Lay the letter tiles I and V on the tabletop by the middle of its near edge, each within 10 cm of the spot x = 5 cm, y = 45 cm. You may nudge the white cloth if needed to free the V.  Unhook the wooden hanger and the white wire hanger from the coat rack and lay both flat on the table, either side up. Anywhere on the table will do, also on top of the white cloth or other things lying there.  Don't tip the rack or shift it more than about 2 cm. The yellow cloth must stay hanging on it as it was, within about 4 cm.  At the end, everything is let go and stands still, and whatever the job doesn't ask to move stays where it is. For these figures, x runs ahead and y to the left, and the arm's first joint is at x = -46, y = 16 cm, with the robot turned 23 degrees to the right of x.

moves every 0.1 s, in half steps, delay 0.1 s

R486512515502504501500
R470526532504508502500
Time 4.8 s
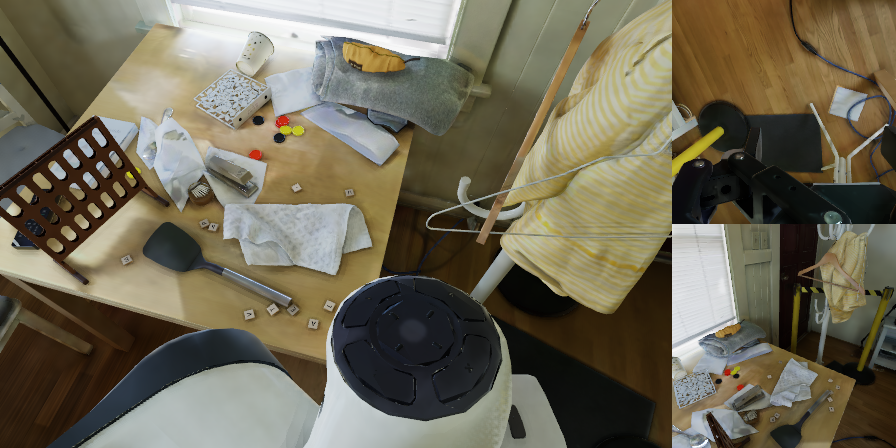C558 R524626249519597484424525560087e424548179

R443552563505514503500
R420572590507520504500
R408588606509524505500
R403592610509526505500
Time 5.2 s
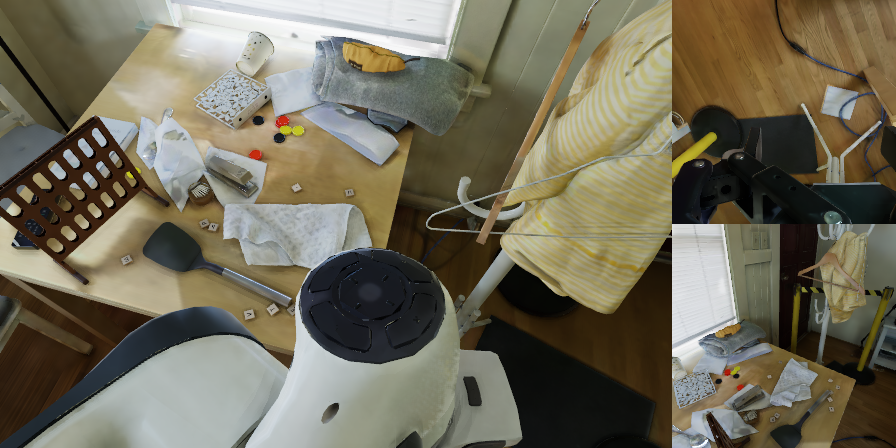C558 R515634259515598485428522566087e425547182

R404594608509526505500
R407592607511528505500
R408592606511528505500
R408592606511528505500
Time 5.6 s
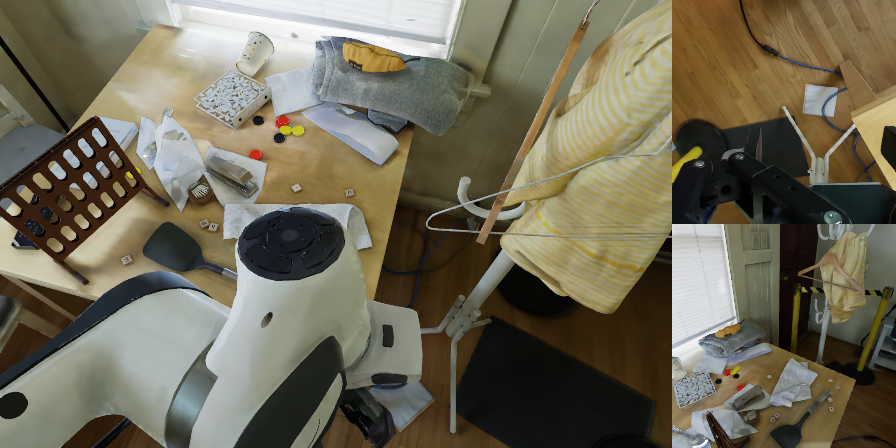C558 R500647276511599487436517575087e430545189

R408592606511528505500
R405592606511528505500
R405594606510528507500
R406594609510528507500
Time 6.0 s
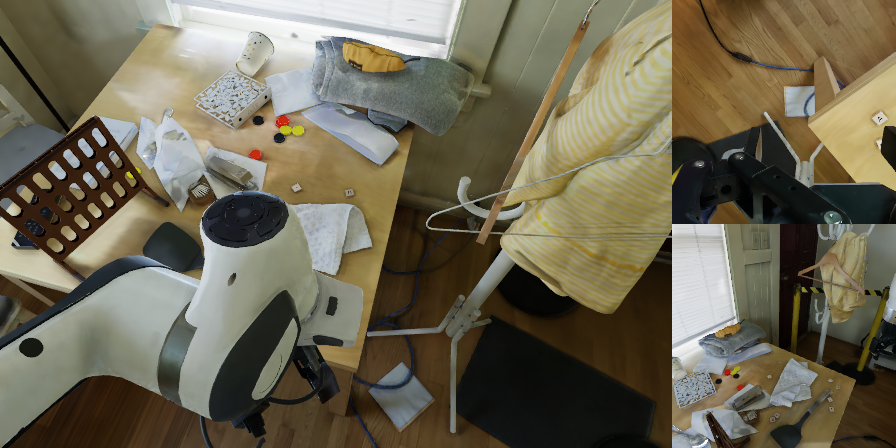C558 R486661291508599491445512583087e436544199

R408596610510528507491
R409598613509528509491
R410602614509528509484
R413606613507528508491
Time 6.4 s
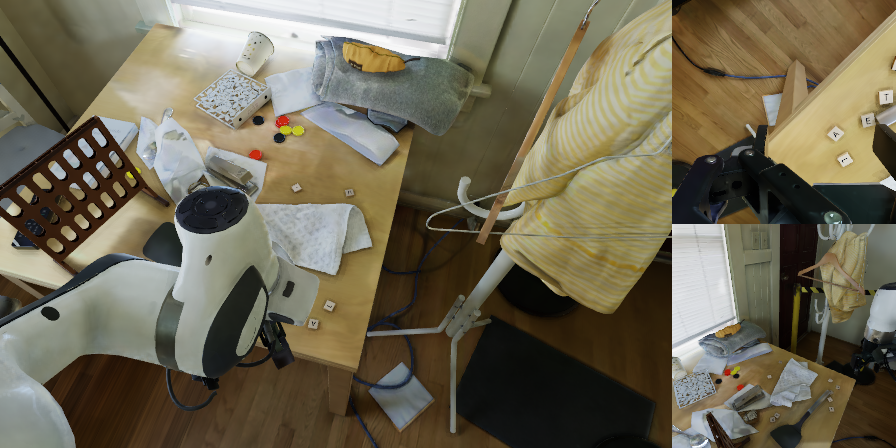C558 R471674305504600496456506590077e444545213

R416610612508526506483
R416612612508526506491
R428598596505522507487
R440582582504518506495
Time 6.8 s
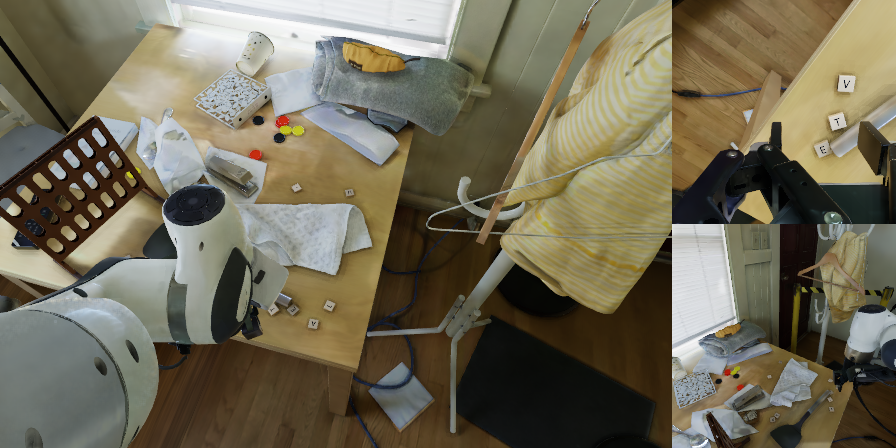C558 R457691320501600499468501595057e454551230

R468552558503512504500
R490528537502508501500
R502510521503506499500
R507500513502504496500
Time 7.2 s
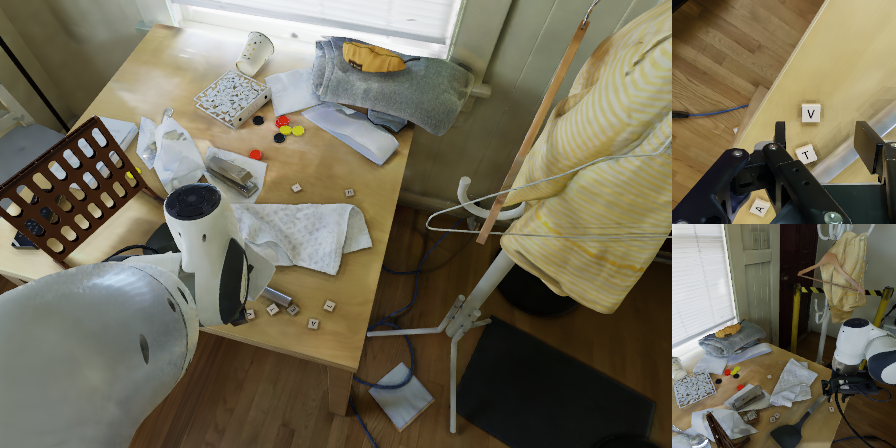C558 R454697325498600499471500596054e458555238

R507496508
R504496505
R503498504
hold
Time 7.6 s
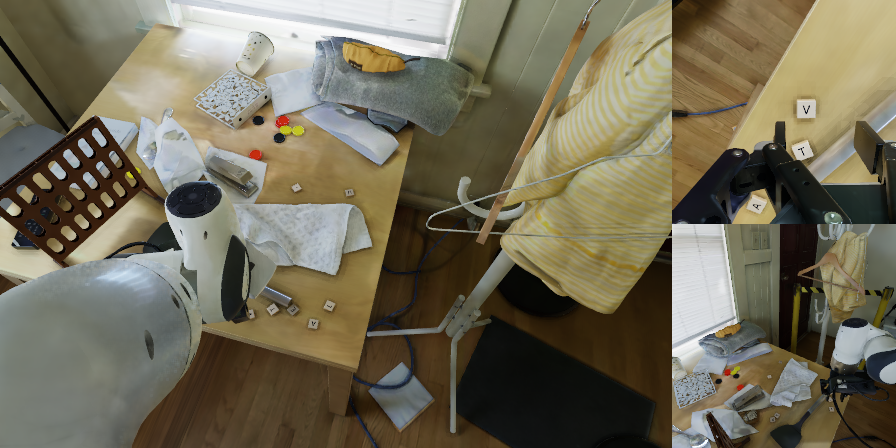C558 R454696326499600500472500596054e458555238

hold
hold
hold
hold
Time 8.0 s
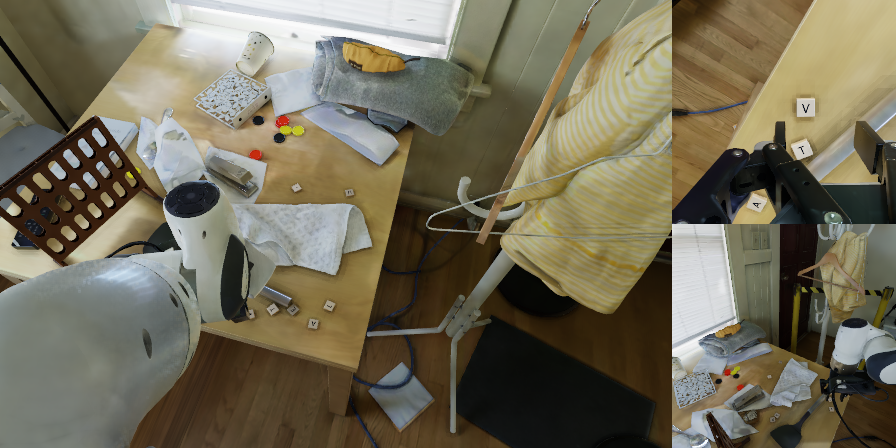C558 R454696326500600500472500596054e458556239

hold
R503512499502500501494
R503526499502498501494
R505550498500496500483
R505570496499494502489
R500564496499496502491
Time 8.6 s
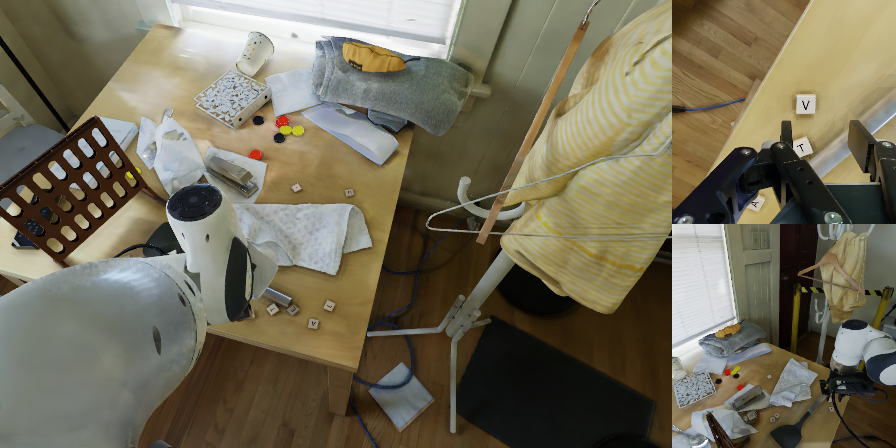C558 R456700326501600501470500595036e459557241

R498564499
R497556501
R497550505
R497536505
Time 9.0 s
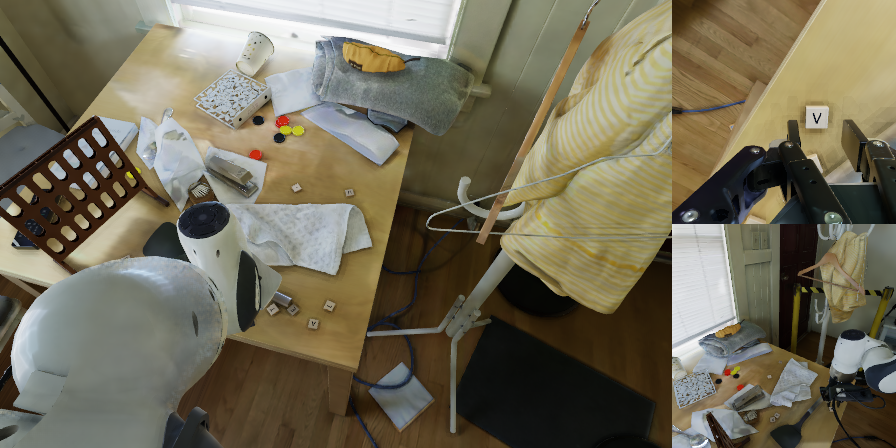C558 R456709325500600500469500595037e461561245

R496530507
R499526506
R499526506
R498526504
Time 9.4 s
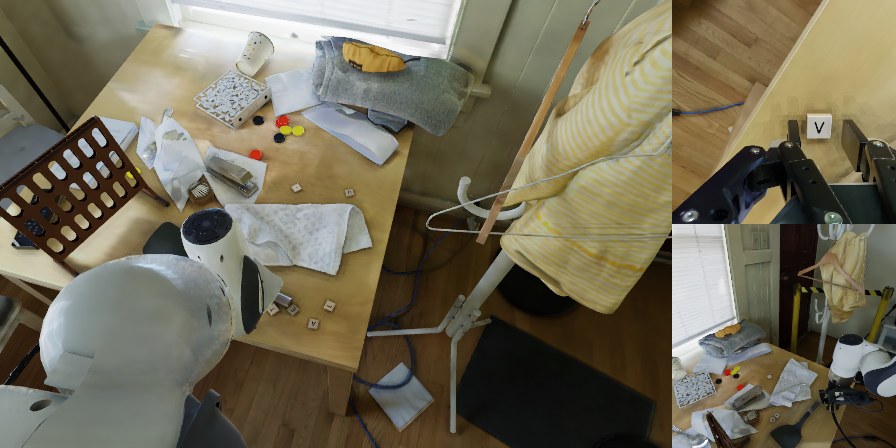C558 R456712326500600500469500595037e462563248

R498524504
R498524504
R498526504
R498522504
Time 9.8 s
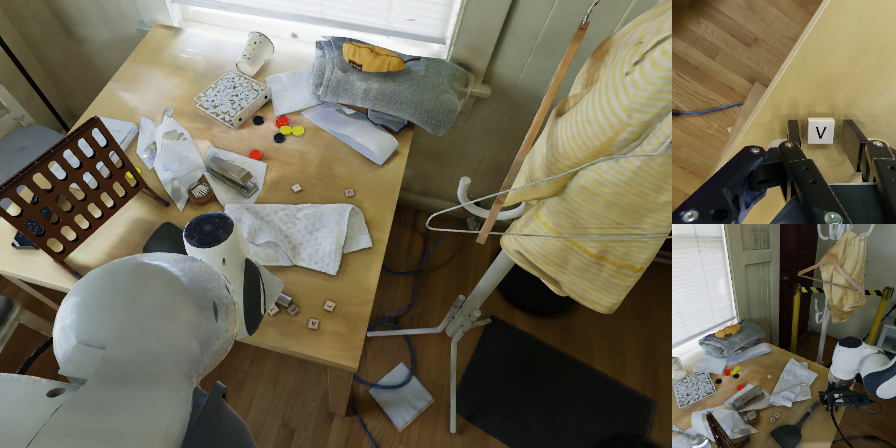C558 R456714326501600501469500595037e462564249

R496522503
R497522501
R497522501
R497522501
R497522501
R497522501
R497522501
R497522501
R497522501
R497522501
R497522501
R497522501
R497522501
R497510501
R497498501
R497498501499500502463
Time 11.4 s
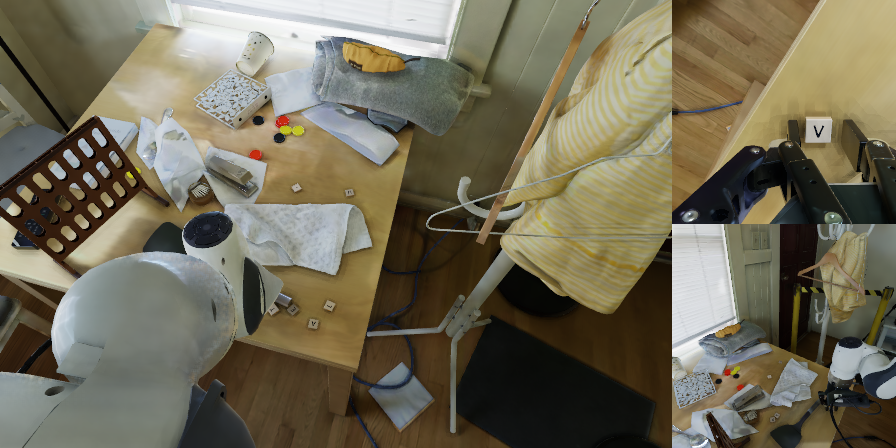C558 R456714326501600501469499595037e462564249

R498498499499500502463
R496500498498500504465
R496494494498500504476
R496496494498500504483
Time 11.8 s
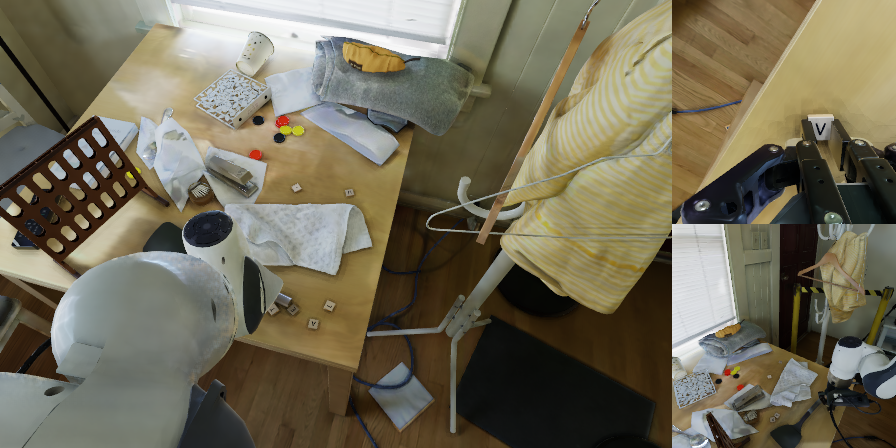C558 R456714327501600501469499595017e462564249

R496496494498500504483
R496496494498500504483
R496496494
R496496494
R496496494
R496496494
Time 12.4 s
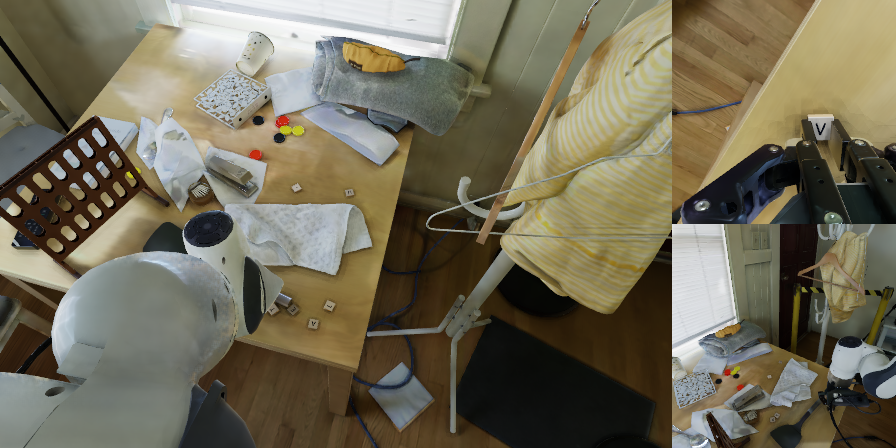C558 R456713327500600501470499595017e462564249

R497480492
R497466492
R479438496
R462412501497496496490
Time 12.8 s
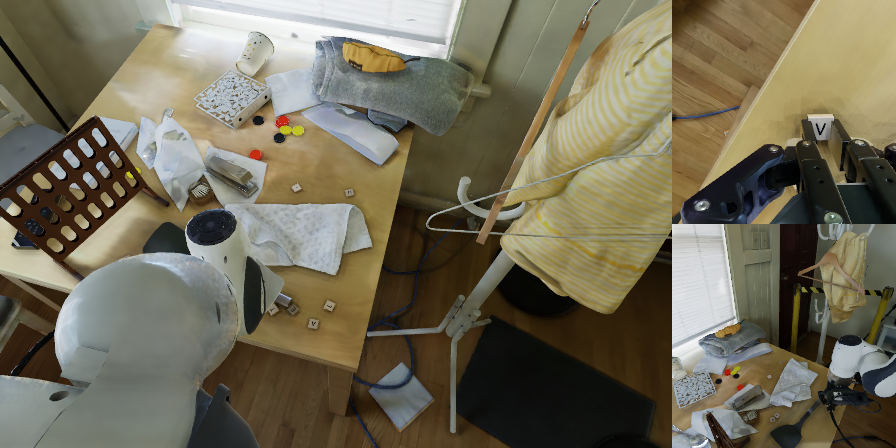C558 R455712327498600501470498595017e461563247

R425402506498494495490
R397402512498490495490
R373428516498486495490
R358454522498484495490
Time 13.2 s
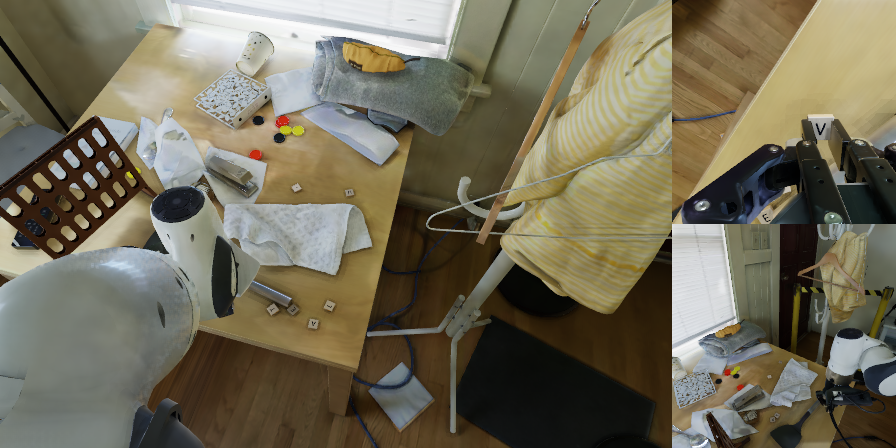C558 R441699329498600501464498593017e456559244

R359490525498488495490
R366516528497492496490
R385542531499496497490
R401562535
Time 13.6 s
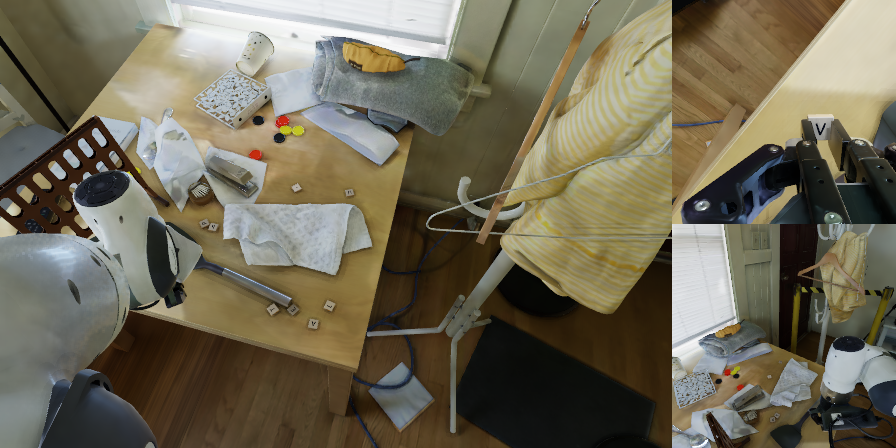C558 R418698331498600501457498590017e450560246

R442574531500500496490
R474580529
R497568528503502495490
R504556527505504496490
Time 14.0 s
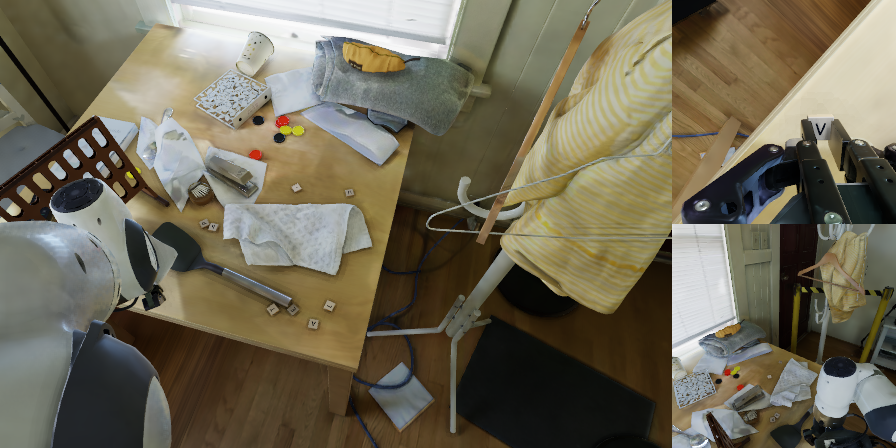C558 R410709332498600498456501590017e448566254

R505538525505504496490
R502526523505504496490
R500516522507504495490
R501510521507502495490
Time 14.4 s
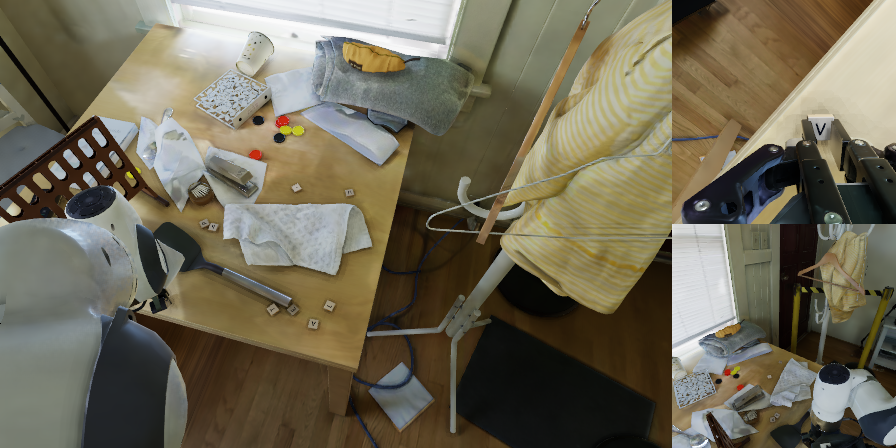C558 R411712333498600498456501590017e448569257

R500506518507502495490
R503506517505502496490
R503504517505504496490
R503506517505504496490
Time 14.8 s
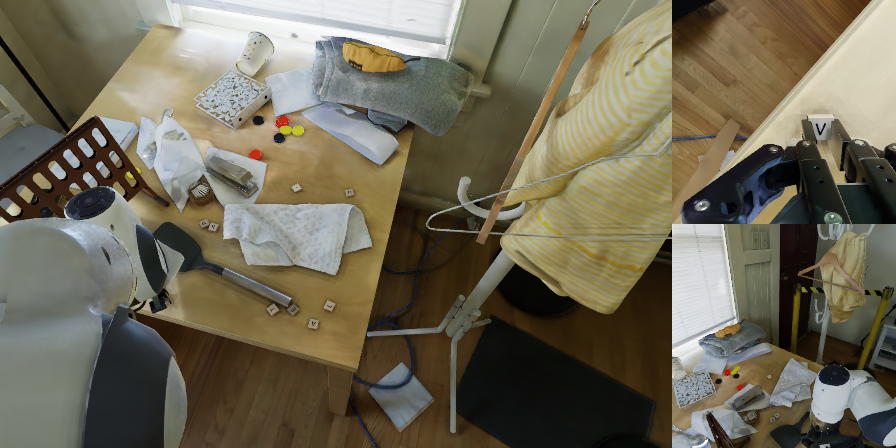C558 R411712334498600498456501590017e447569257

R502506514505502496490
R500506509
R498504504
hold
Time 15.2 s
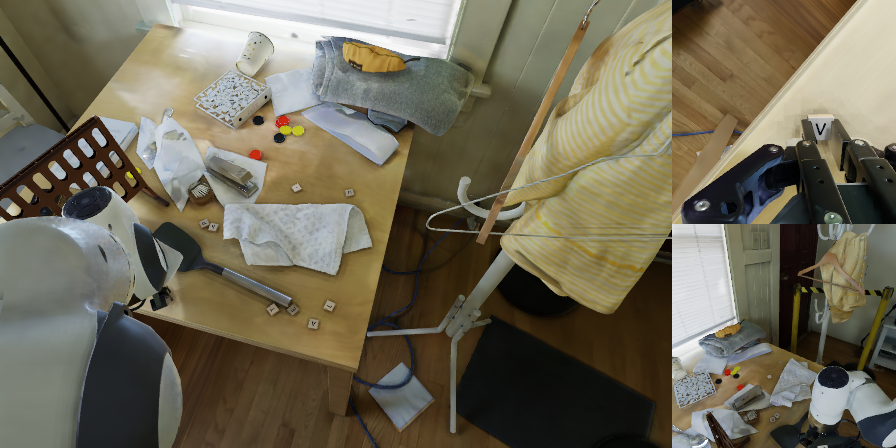C558 R411713335500600500457500590017e447570258

hold
hold
hold
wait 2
R501498498500500500515
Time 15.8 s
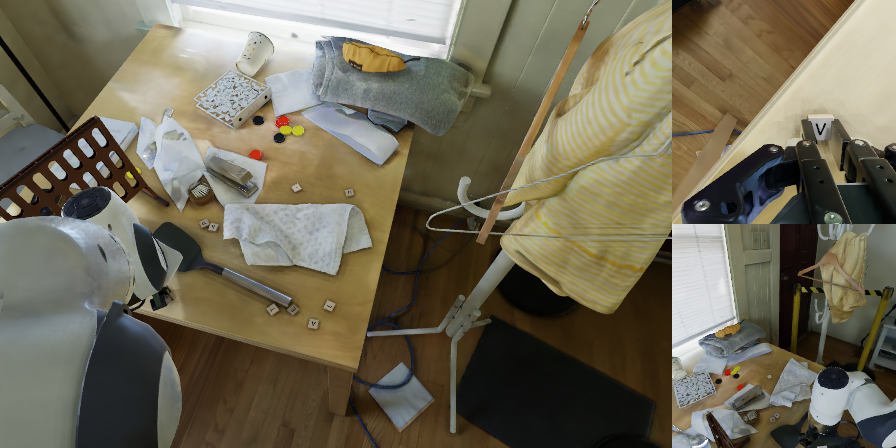C558 R411713335500600500457500590017e446570258

R501498498500500500515
R501498498500500500515
R501498498500500500507
hold
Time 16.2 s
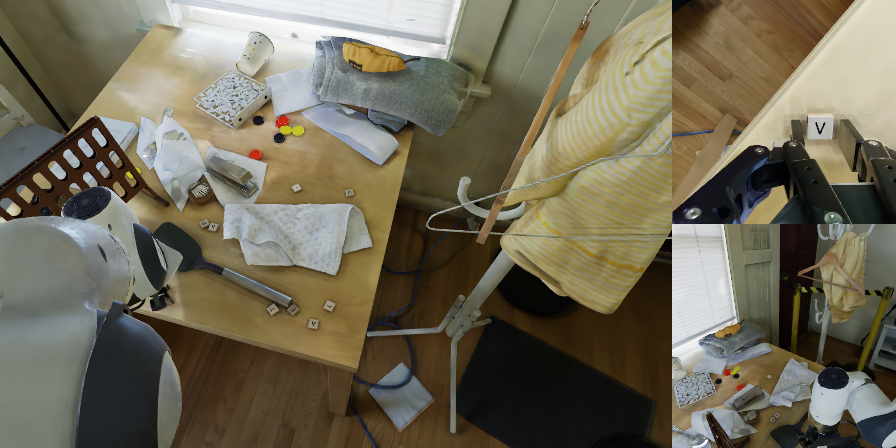C558 R411713335500600500457500590032e446569258

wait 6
R501478498
R501458498
R513424514501500498500
R527394523500498496500
R554386548500496491500
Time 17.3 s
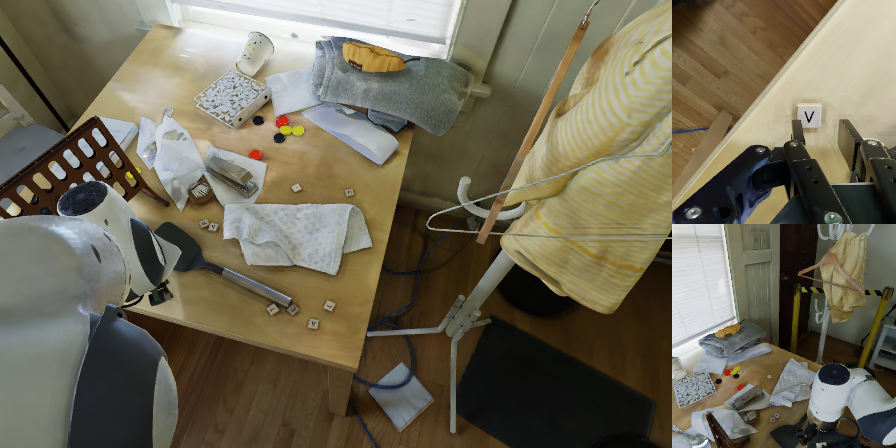C558 R413704340501600503458497591031e447566255

R574386571501494489500
R591420594503492486500
R600456607502490483500
R608494618503488481509
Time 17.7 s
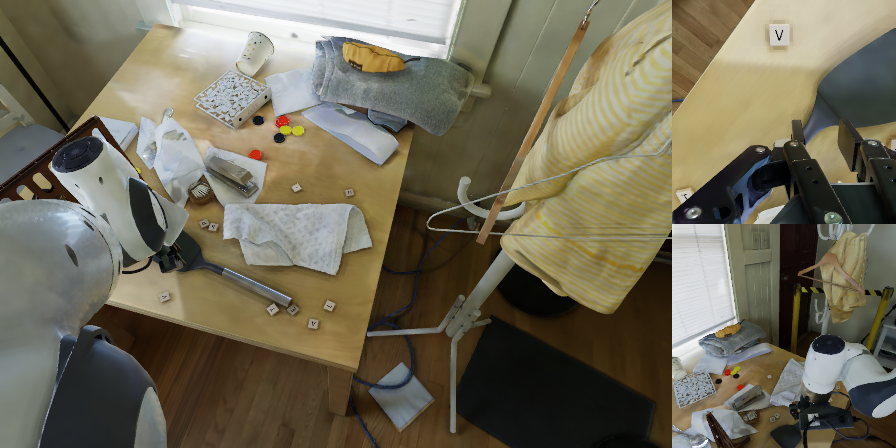C558 R427690353509599509456496590032e448565253

R610518628504488479509
R608534636503488477511
R605540641503488477500
R603538645503486477507
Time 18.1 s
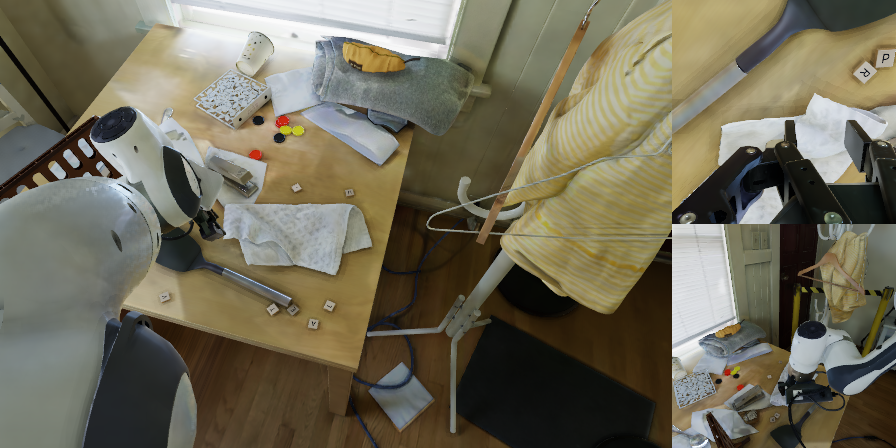C558 R443691369518597515453496588044e450571259

R604536648504486475500
R606534649504488475508
R608532649504488475500
R591532630503488477506
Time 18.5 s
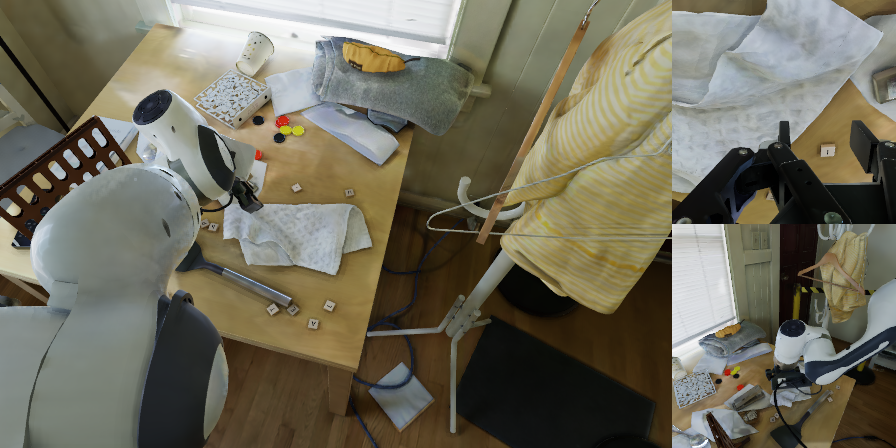C558 R461693392529593522448496586053e451586269

R574530610503490481500
R544528572500492487500
R521522542496494491500
R505516521494496495500
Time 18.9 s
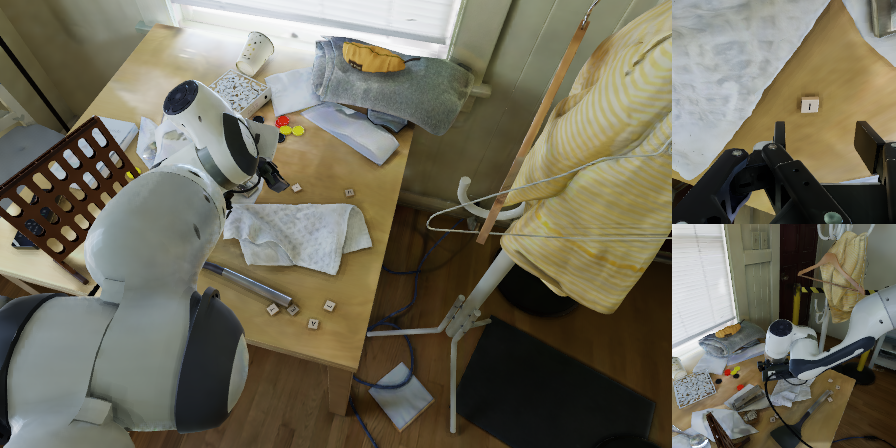C558 R469696402533591526446496584055e452596274

R500510509492496494500
R501510503491496495500
R501510498491496495500
R503512499495498497500
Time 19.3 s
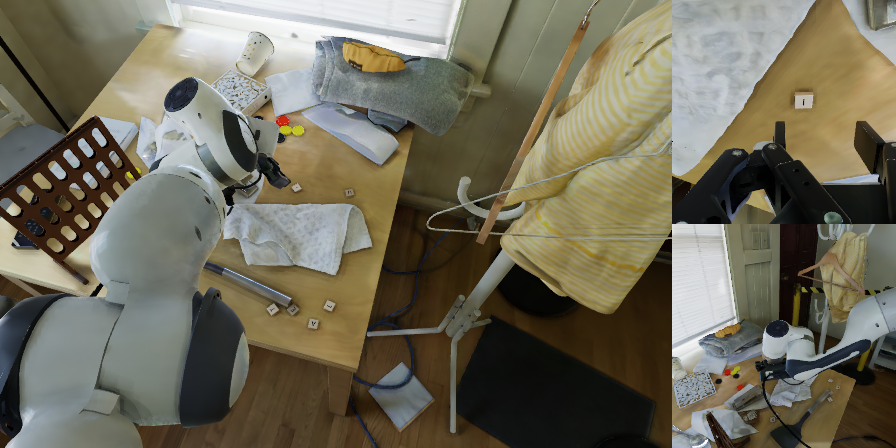C558 R468696403535590524446498584055e451599275

R500510500
R500508500
hold
hold
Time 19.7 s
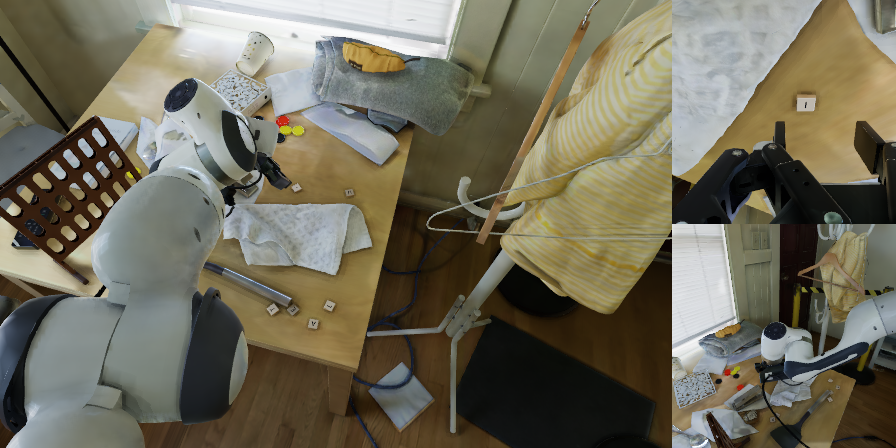C558 R469697403536590524445500583055e450601276

R499498497
R497498496
R497498496
R497498496
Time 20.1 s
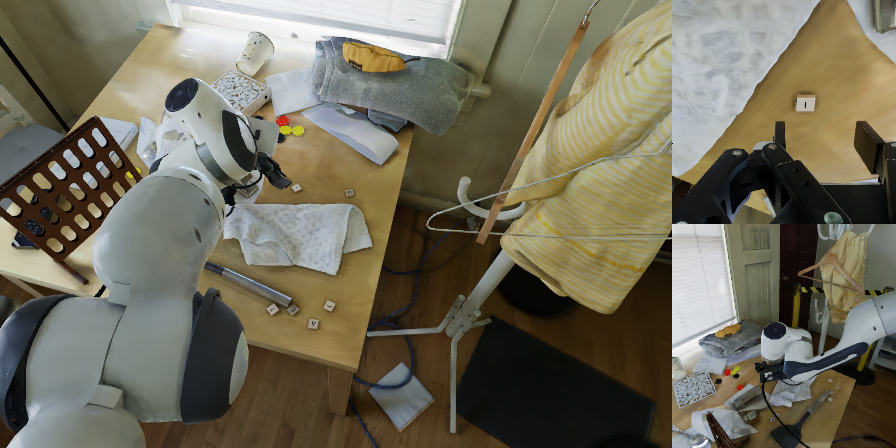C558 R469697403535591523445500584055e450601276

R499498497
R499498497
R500498496
R500498496
R519518507501498498486
R532536516503498495486
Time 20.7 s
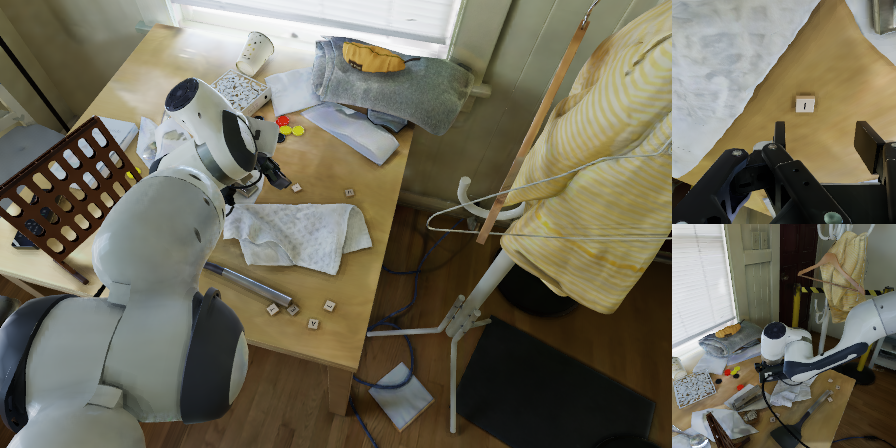C558 R470698403536590523445500584047e451603276

R536542521503498495488
R531552527505498496495
R522554532505498498500
R517550533507498499500
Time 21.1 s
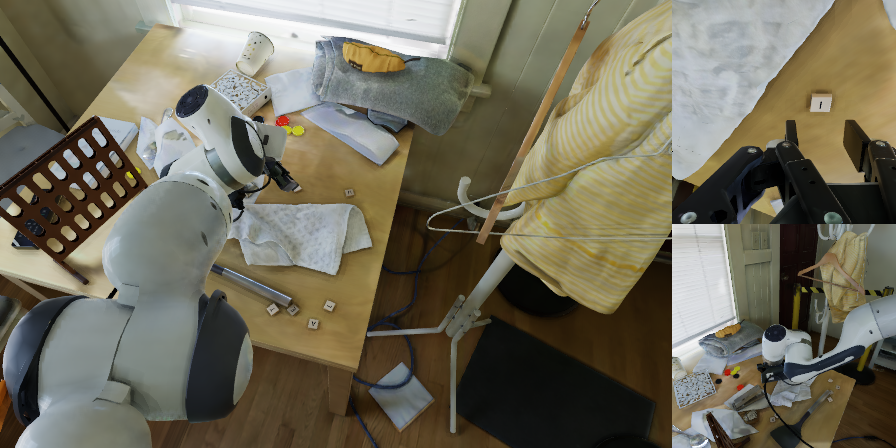C558 R474703403538590522446502584037e451606277

R514544534507496499500
R510530530507496499500
R506526528507496499500
R505524525506498501500
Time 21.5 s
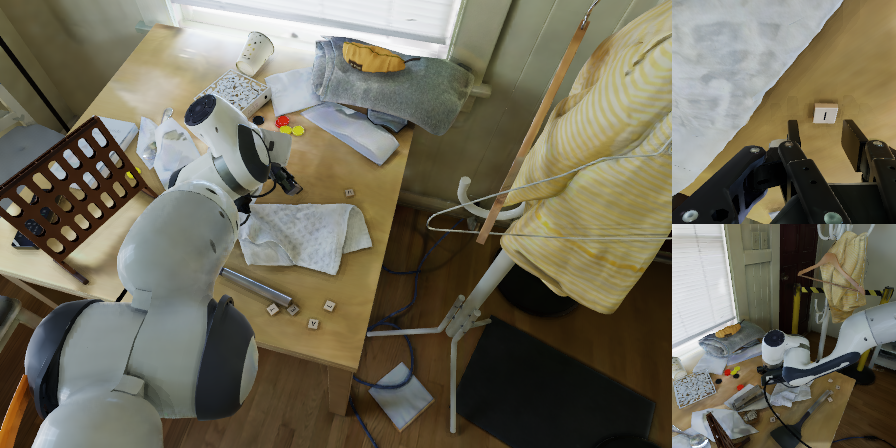C558 R475708405538590522445503584037e451611278

R504526522506498501500
R503528520506498501500
R503530520506498501500
R503528520506498501500
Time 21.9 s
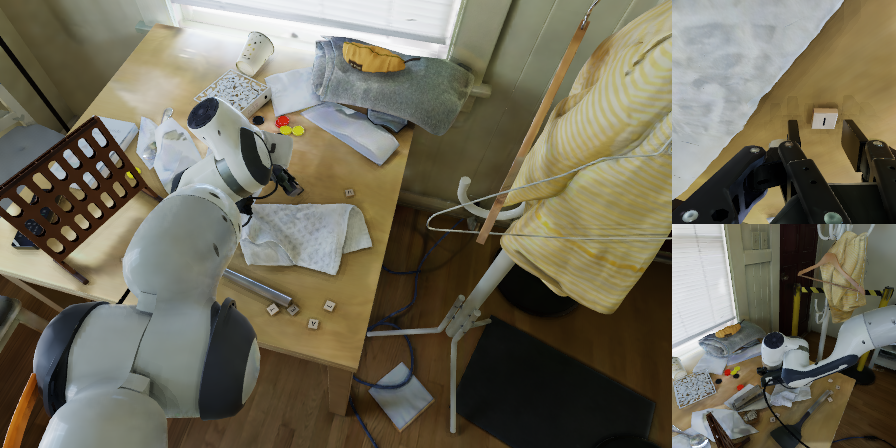C558 R476710405538590522445502584037e451614279

R503522520506498501500
R502516519506498501500
R502510519506498501500
R501508516506498501500
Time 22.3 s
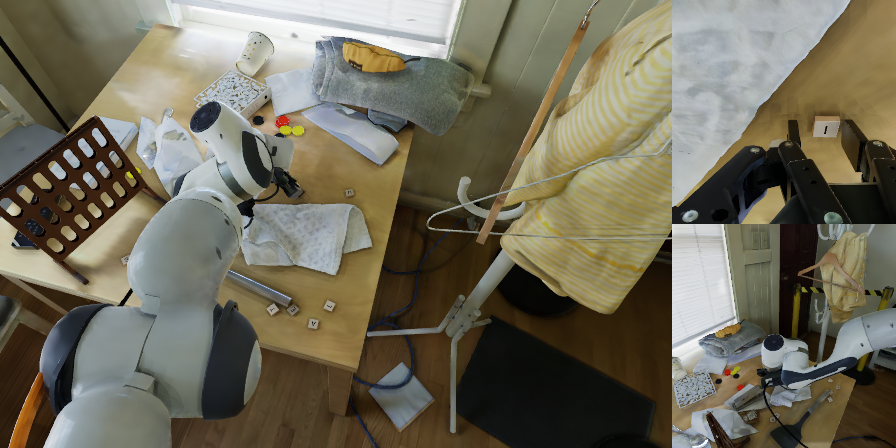C558 R476712406538590522446502584037e451616279

R501508516506498501500
R500508513506498501500
R501510512
R503508508
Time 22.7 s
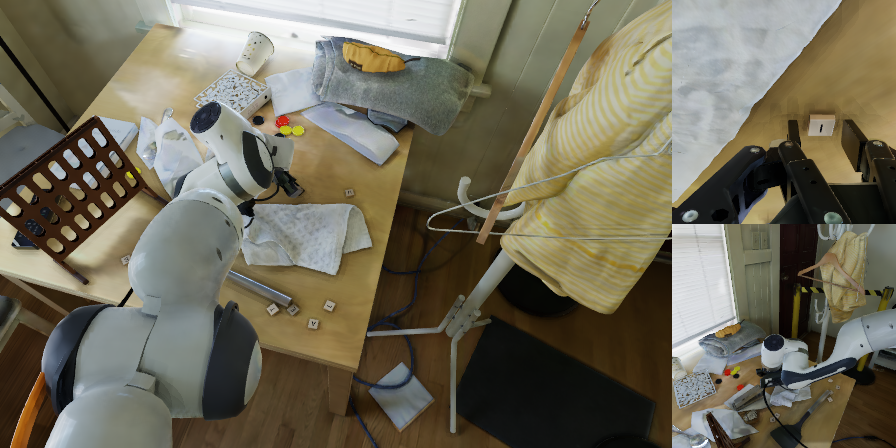C558 R476712407537589524445500583037e451617279

R502504505
hold
hold
hold
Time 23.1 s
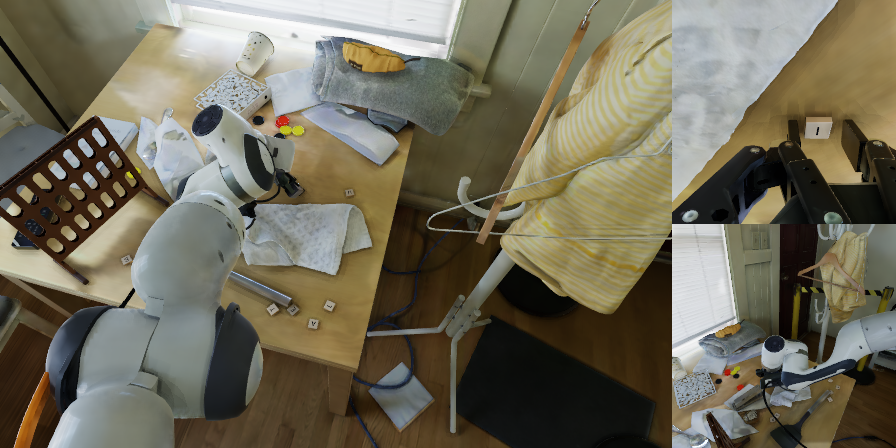C558 R476713408537589525445500583037e451618279

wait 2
R501498498
R501494498
R501494498500500500463
R501496498500500500463
R501496498500500500465
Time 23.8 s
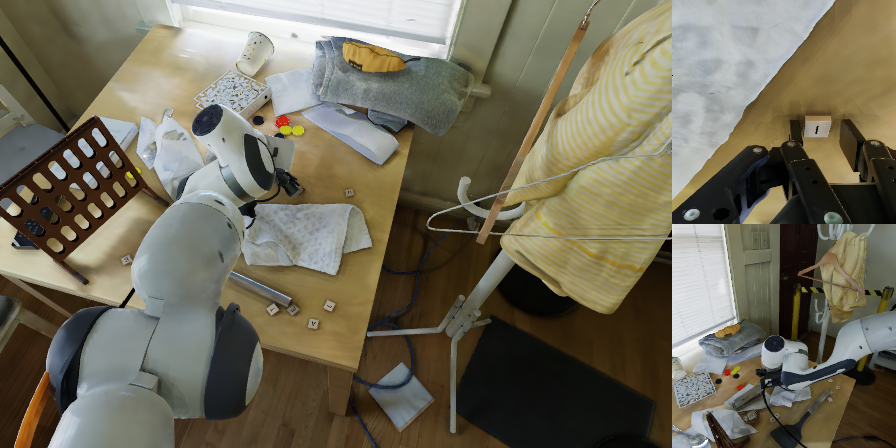C558 R476713408537589525445500583024e451618279

R501496498500500500476
R501496498500500500483
R501496498500500500483
R499496497498500499483
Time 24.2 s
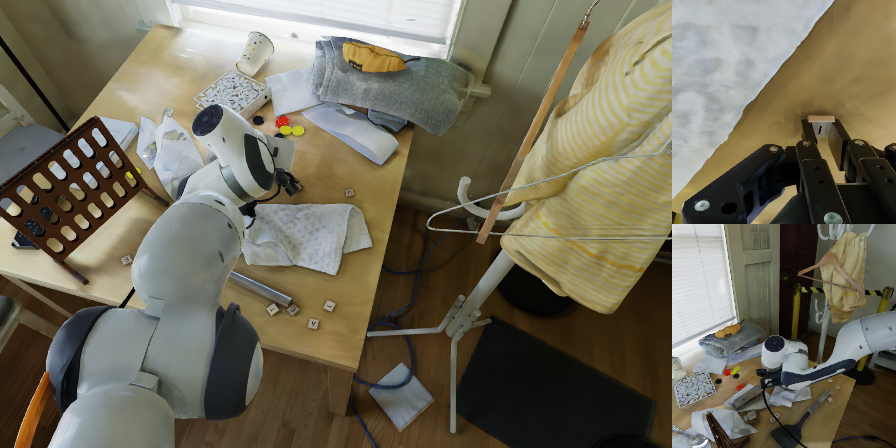C558 R476712408537589526444499583017e452618279

R499496497
R499496497
R499496497
R499496497
R499480497
R497466496
R496436494
R495414488
